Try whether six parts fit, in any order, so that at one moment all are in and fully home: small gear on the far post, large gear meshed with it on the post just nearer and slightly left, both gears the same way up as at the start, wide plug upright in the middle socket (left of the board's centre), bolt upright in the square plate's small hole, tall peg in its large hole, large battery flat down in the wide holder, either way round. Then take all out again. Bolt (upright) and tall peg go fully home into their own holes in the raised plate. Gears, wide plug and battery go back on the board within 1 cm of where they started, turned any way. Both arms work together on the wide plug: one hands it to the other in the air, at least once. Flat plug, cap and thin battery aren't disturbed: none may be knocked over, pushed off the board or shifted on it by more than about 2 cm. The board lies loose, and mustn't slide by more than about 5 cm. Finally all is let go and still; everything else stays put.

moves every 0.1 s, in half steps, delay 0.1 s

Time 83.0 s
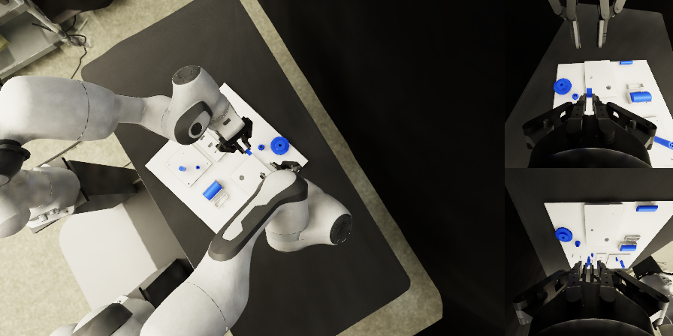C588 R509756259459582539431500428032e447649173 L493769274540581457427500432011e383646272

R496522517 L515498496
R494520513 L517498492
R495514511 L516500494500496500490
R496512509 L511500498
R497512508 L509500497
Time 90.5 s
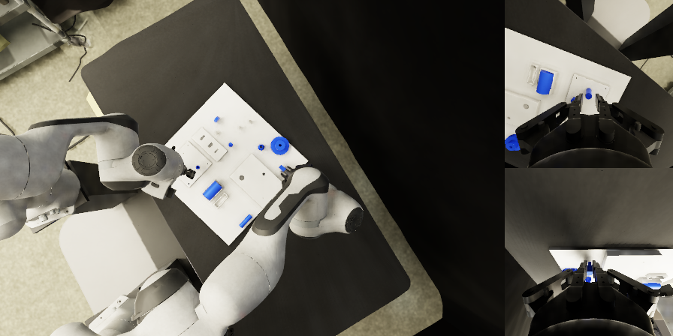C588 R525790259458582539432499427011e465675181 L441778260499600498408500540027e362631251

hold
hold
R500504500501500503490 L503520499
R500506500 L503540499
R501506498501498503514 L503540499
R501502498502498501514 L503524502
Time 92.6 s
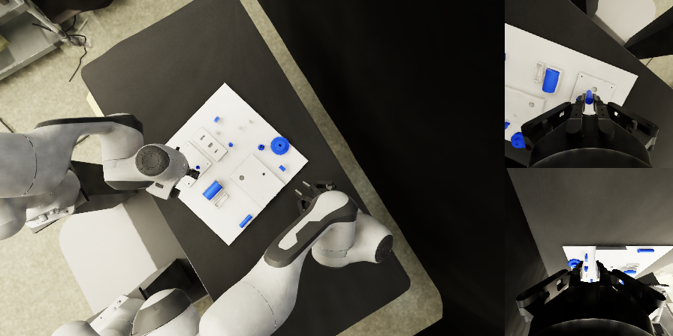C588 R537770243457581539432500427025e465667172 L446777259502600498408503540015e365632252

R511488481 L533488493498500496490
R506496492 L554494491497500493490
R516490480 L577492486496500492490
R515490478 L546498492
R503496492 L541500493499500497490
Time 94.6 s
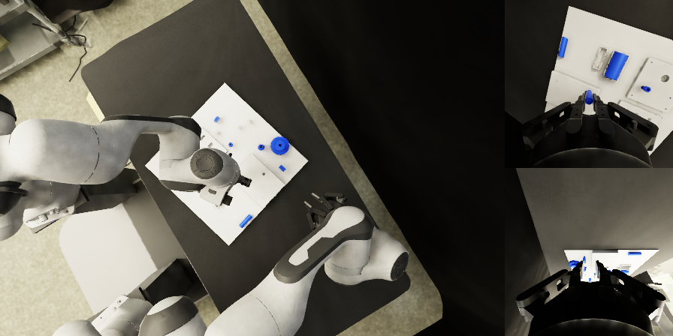C588 R541766237456581539432499426025e467667169 L485778252515599492410517539015e386644260

L513510499
L510506499
L504500501
hold
hold
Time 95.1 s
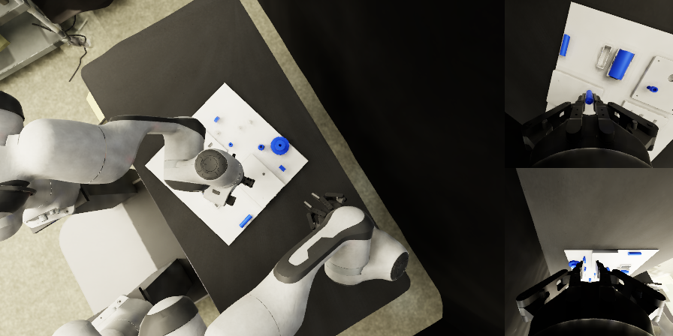C588 R541766237456581539432499426025e467667169 L487780252515599492410517539015e388646261

hold
L502502504
L506502509498500499490
L506504506
L503506502
L501504496
L502502497
L500502500
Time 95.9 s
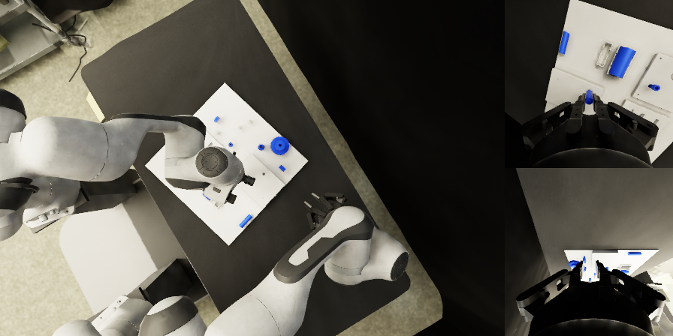C588 R541766237456581539432499426025e467667169 L488781253515598491410517539015e389647261

hold
L497502501
hold
L497502501
L496502502
L497502501501500503490
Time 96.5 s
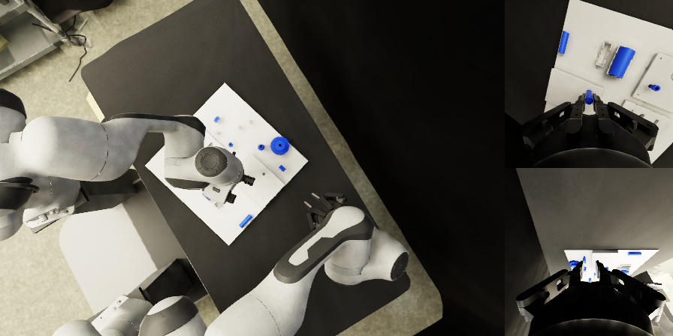C588 R541766237456581539432499426025e467667169 L488781253515598491410517539015e389647261

hold
L500504500503500509490
L503506499505500513490
L504506498508500517490
L507508497508500517490
L504506498505500511490
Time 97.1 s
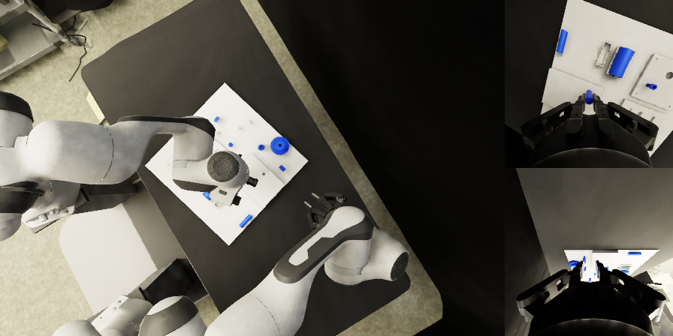C588 R541766237456581539432499426025e467667169 L488782253507600495409508540015e391648260

hold
hold
hold
hold
hold
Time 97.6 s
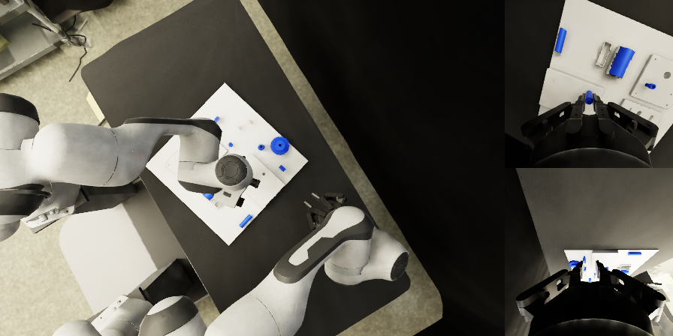C588 R541766237456581539432499426025e467667169 L489782253503600496408505540015e393650259

L501504498502500504490
L503512499503500509490
L503514499504500508490
L503514499
L500506500500500500514
L500502500500500500514
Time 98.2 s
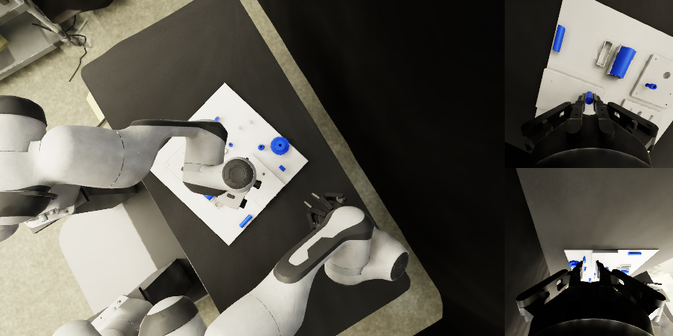C588 R541766237456581539432499426025e467667169 L489784253499600498408500540015e395651259

L500502500500500500514
L500502500500500500507
L502484501
L502468501
L481456504500488500500
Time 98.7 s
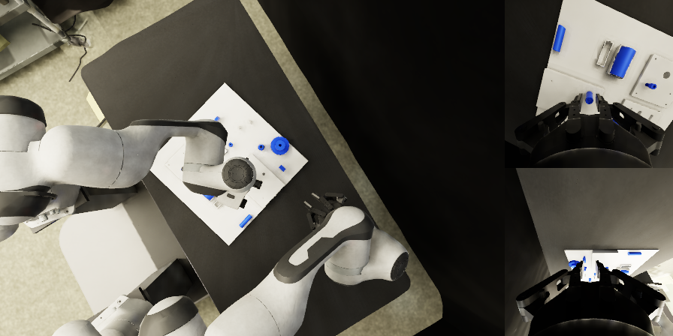C588 R541766237456581539432499426025e467667169 L489783253500600499408500540029e393650258

L459458507499478502500
L439478512499470502500
L435490514500466500500
L432500515501466498500
L432500515499466497500
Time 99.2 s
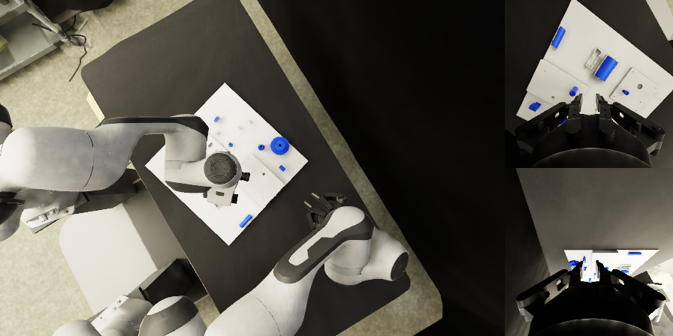C588 R541766237456581539432499426025e467667169 L478776256499600499401499516029e384642256

L434498516498466499500
L434500516500466500500
L461502508500480500500
L468506505501486498500
L468508505500482500500
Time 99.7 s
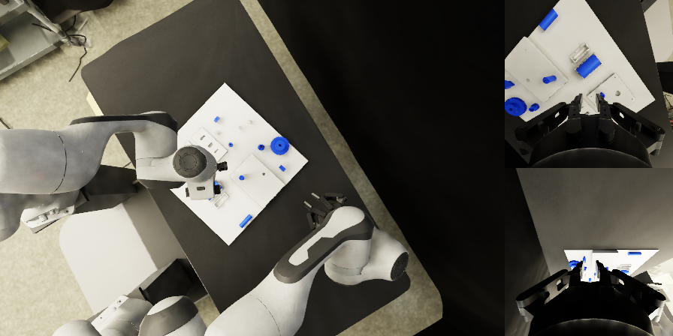C588 R541766237456581539432499426025e467667169 L463776259500600498401500490029e375637254

L457510510500480500500
L475502505500490500500
L489508502
L492516502
L489520502
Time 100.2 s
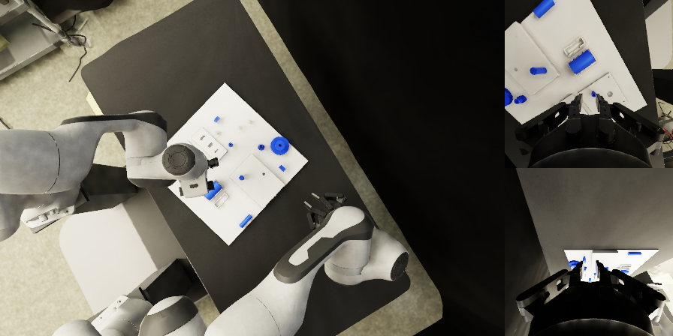C588 R541766237456581539432499426025e467667169 L457779261500600498402499480029e373635253

L491516503
L493512503
L493512503
L493514503
L494512501
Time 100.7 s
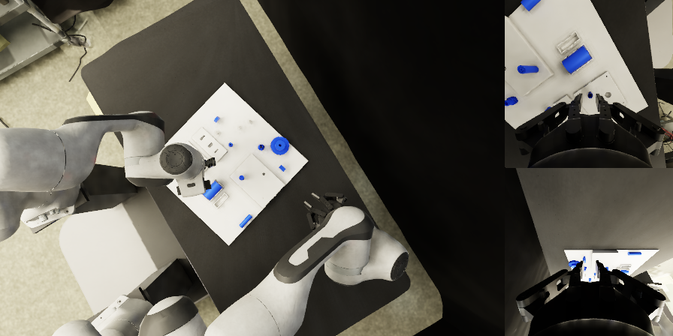C588 R541766237456581539432499426025e467667169 L454782261500600498402499480029e374636254

L497506501
hold
hold
hold
L502514501
L501526503
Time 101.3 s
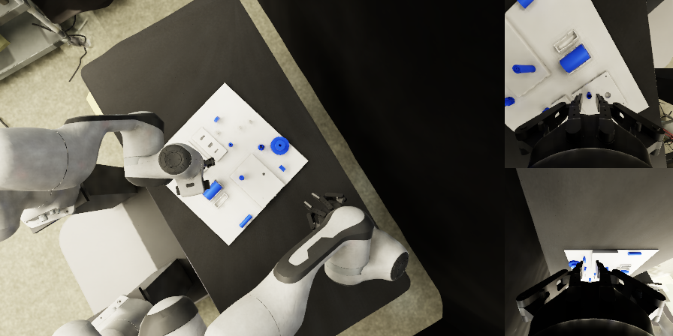C588 R541766237456581539432499426025e467667169 L454784261500600499402500480029e375637255

L502526501
L502514501
L503500499501500498471
L500500500500500500471
L498500499500500500474
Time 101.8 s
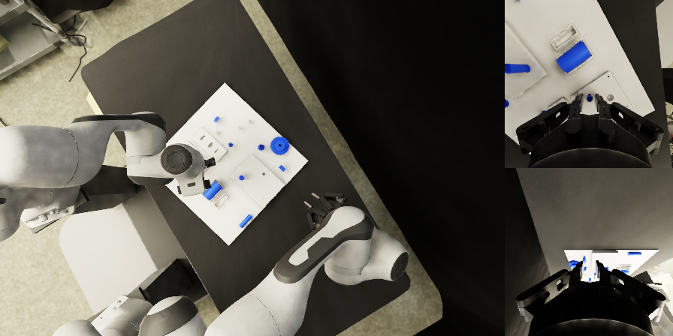C588 R541766237456581539432499426025e467667169 L454788262500600499402500480021e378639256

L498500499500500500483
L498500499500500500488
L500500500500500500488
L500484500500500500488
L500468500
L511442498499500497490
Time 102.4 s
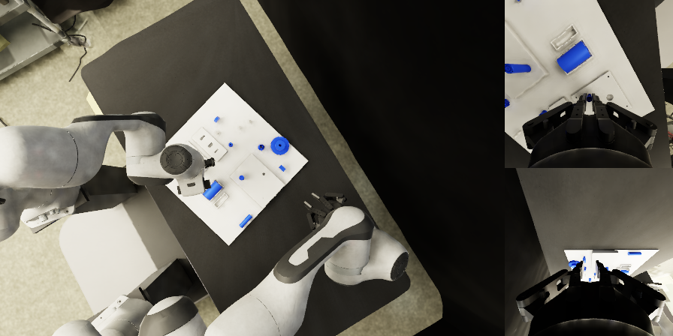C588 R541766237456581539432499426025e467667169 L454786262500600499402500480011e377638255

L524428497500500493490
L546444492500500493490
L560466490502500494490
L571482488501500496490
L545490494
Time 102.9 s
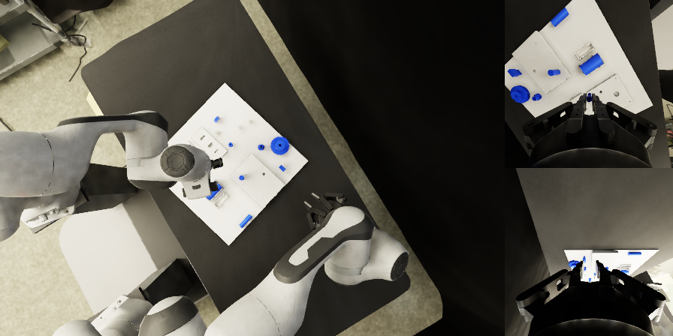C588 R541766237456581539432499426025e467667169 L464773260507600500402507480011e372635252

L544494496501500496490
L557498495502500494490
L577500489501500491490
L552502494
L547500498502500497490
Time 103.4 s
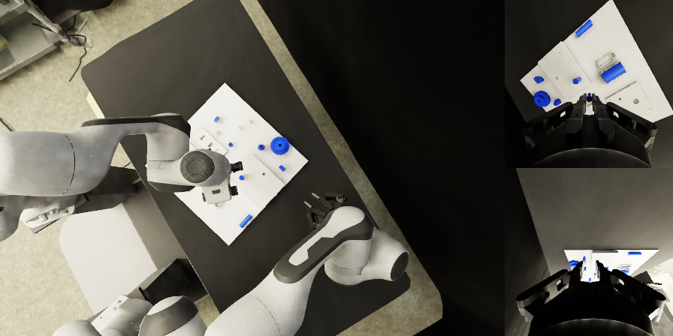C588 R541766237456581539432499426025e467667169 L479772258512599500403512480011e379639254

L555500496502500497490
L580502489502500494490
L551506493
L545512497501498496490
L550514497501498496490
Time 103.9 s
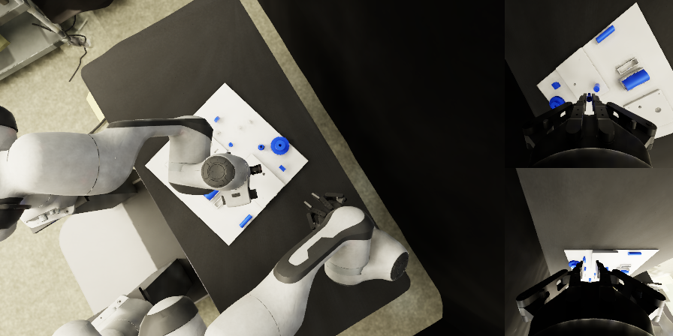C588 R541766237456581539432499426025e467667169 L493772256516599501403516480011e388645254

L563518492502500494490
L552518494
L524506500
L513512502
L509520501
